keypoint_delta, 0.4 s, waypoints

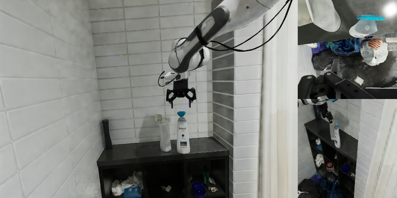R 160 159 758, 2 97 25, 99 1 -11, 88. Camera 738, -1 13 99, 100 7 0

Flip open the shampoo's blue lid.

R500494482504498509504497504
